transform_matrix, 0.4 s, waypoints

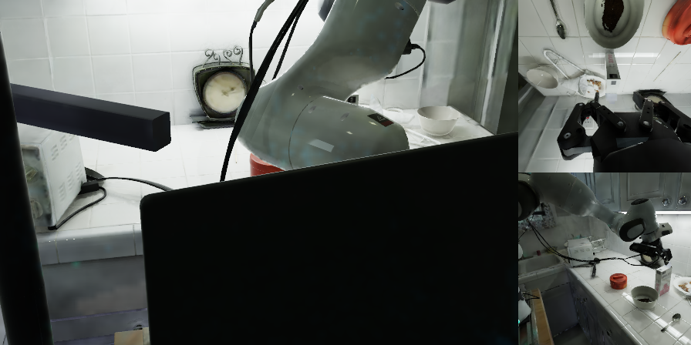R 722 -306 222, 47 0 -88, -1 100 0, 75. Camera -701 209 648, 89 -17 -43, -19 -98 0
matrix: -0.885 -0.010 0.466 0.722 -0.011 1.000 0.002 -0.306 -0.466 -0.003 -0.885 0.222; gripper: 0.075

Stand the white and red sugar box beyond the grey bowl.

done
